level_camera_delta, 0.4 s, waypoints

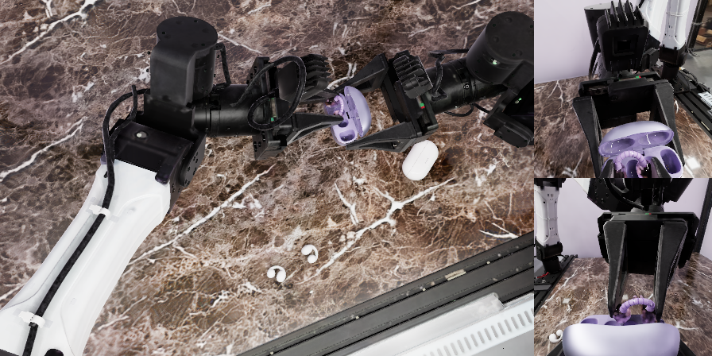R 97 575 186, -95 3 -30, -30 2 95, 64. L 74 550 190, 96 25 11, 12 -1 -99, 28. Camera 757, 0 98 19, 100 0 0

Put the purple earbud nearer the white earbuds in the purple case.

R501500500500500500459 L502502506501498500496
